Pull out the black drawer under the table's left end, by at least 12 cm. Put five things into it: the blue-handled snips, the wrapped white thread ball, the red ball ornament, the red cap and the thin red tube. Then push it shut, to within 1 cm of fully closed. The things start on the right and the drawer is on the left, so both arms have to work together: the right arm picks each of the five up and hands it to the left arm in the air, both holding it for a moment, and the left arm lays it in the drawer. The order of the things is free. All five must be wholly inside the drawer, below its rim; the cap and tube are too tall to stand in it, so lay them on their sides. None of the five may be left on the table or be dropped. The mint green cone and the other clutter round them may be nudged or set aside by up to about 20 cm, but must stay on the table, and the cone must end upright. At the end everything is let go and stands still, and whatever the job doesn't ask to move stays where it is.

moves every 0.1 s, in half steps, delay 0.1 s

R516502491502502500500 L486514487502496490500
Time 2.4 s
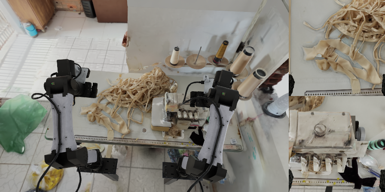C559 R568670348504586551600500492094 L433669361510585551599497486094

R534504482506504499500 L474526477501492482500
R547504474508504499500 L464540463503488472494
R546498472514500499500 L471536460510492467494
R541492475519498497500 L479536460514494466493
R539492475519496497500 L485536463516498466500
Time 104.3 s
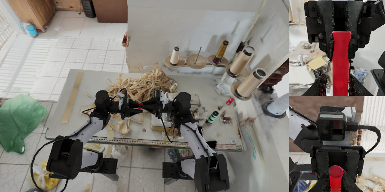C559 R500670340401493509509502600013 L499681342599497489489502401024

L500500500500500500489
L500500500500500500491
L500500500500500500492
L500500500500500500493
L500500500500500500495
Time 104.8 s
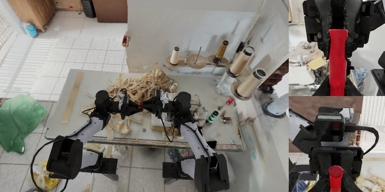C559 R500670340401492510510501600013 L499681342599497488488502401013

L500500500500500500495
L500500500500500500504
hold
hold
hold
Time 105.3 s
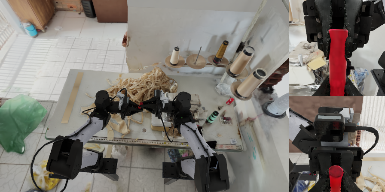C559 R500670340401492510510501600013 L499681342599497488488502401013

R500502498500498498524 L500502500500500500490
R500502498500498498524
R514502499500504500516 L482500501500492500490
R529506497500512500500 L465500504500486500490
R549508499498520500500 L440506503498474502490
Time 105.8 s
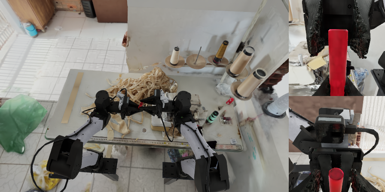C559 R500669341401493510510501599036 L498681343599497490490503401013

R564510497498528500500 L423518500493466505490
R571518501496530499500 L420542495482464511490
R572526505494530499500 L426562494475464516490
R573530511492530501500 L430584491468464521490
R573530511492530501500 L433598488463462522490
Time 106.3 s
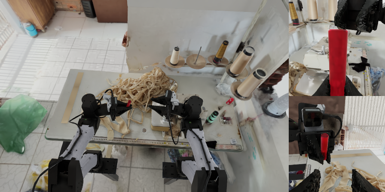C559 R512668342404492528528499596036 L484680344599500513513503401013

R571526511492530501500 L432604483463462522490
R572522509491530502500 L433600477463462522490
R572522509491530502500 L434598474465464524490
R572524509491530504500 L434594470465464524490
R571522511489530506505 L435586466467466524490
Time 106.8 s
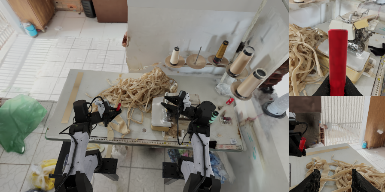C559 R529670346414492551551500586036 L468695345589520542545489411013

R570520509489530506505 L434576463471468525490
R570516509491530506500 L434566459471472527490
R570516507491530506500 L436556460473474527490
R570518507491530506500 L437550456473476526490
R570520507491530506500 L438548452471478525490
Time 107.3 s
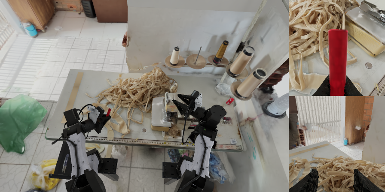C559 R542670349426492567566503575040 L454706342571540557566486427013

R572522507490528508500 L438544450469480523490
R574524507490528510500 L440540448468482521490
R575526510490528510500 L443536447468484519490
R574526507493528507500 L445534445470486517490
R572524505495528505505 L445530445471488515490
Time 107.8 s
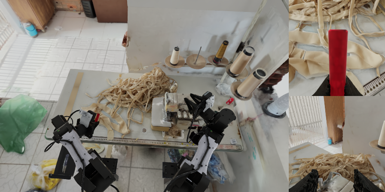C559 R556672351440493580579509560040 L437713337550562561582488445013

R574524506497528504505 L447528444471490513490
R576526506497528504500 L449524444472492511490
R579526504498528502500 L452522442474492511490
R579526502498528502500 L452520440474492509490
R579526502498528500500 L454520439474494507490
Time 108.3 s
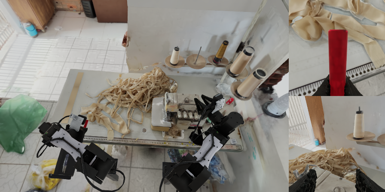C559 R570675352454494588587514547044 L421719329533577555591491459013

R579526502500528498500 L456520439477494506490
R579526500501528494500 L459520437477494504490
R579526500502528490500 L461522438479494504490
R580526498502528490500 L458520439480496507490
R580528498502528488500 L456522439480496507490
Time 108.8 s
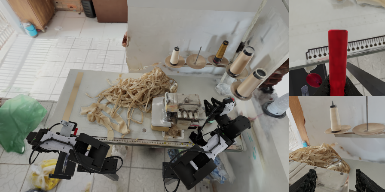C559 R583681352467497594593519533044 L407724319522587545595492470013

R580528496502528488500 L452522440482496511490
R578528496503528486505 L450524440484496511490
R578530496503528486505 L450526438484496511490
R578532496501528486500 L450526438483494513490
R576534496501526486500 L452528438483494513490
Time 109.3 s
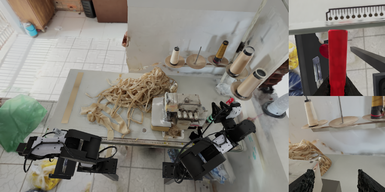C559 R598690352482500598597519518048 L395730306511593534598496481013

R576536496499526484500 L455530437485494514490
R576536498499526484500 L457538437485494514490
R574536497499526482500 L462548440486496512490
R574536497497526481500 L467558445488498512490
R571538499497526481500 L483576458491500506490
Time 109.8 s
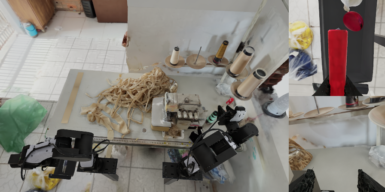C559 R608699352494503600598519506048 L384735295498597525599505489013

R571540499495528481500 L495588471493500503490
R571544501495528481500 L501590486
R571546503493528480500 L501588492
R570544507493528480505 L505560495
R568544508493528480505 L509534498
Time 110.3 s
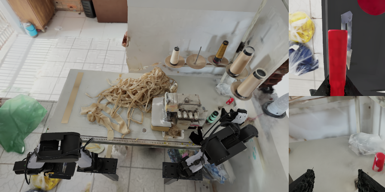C559 R618710354506510599598516492049 L380751290496598521599506490013

R563544512493528480500 L513514498
R562546516491528482500 L522512500503504494490
R555544522491528482500 L530512501504504491490
R552542528491528480500 L534512502504504491490
R548538527493526480500 L530528503504504491490
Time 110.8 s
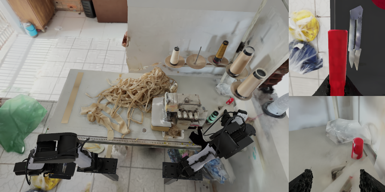C559 R627722357521517596597512477052 L378752289492598520599510490013

R546532525495526483500 L521542506503504492490
R539516517497522483500 L508542503
R532502512499518484500 L497536504
R527496509501516484500 L489524502
R523496506503514486500 L489518502
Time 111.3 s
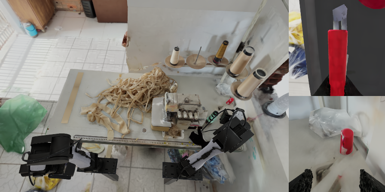C559 R631730362531522593594507467052 L382759289497598521599505488013

R519500508502512488500 L494516501
R517500507502512490500 L496516501
R517498509502510490500 L500516502
R517496509502510490500 L500516502
R517498509504512491500 L500516502
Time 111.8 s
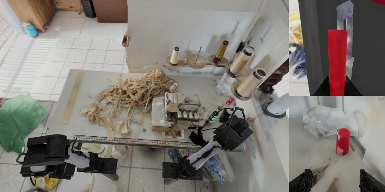C559 R633732364535522591593505464052 L381763289496598521599507488013

R515500509504512491500 L500516502
R515500509504512491500 L500516502
R517498509503512492500 L500516502
R519494510506512491500 L500518502
R516494511505512493500 L500518502
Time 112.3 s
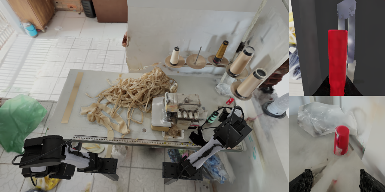C559 R633734367538523590592503460052 L380766289496598521599507488013

R513494506505510493500 L502512502
R512490502505508493500 L502506502
R513486498505508493500 L502502502
R511486498505508493500 L504502503
R511488498505506495500 L506502503
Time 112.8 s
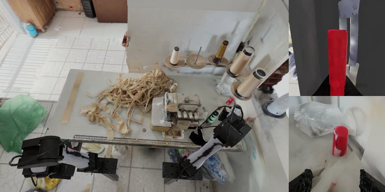C559 R634735368540523589591502458052 L380767289495598521599507488013

R508488499505506495500 L506502503
R506488499505504495500 L504502503
R504492499505504497500
hold
R498504500
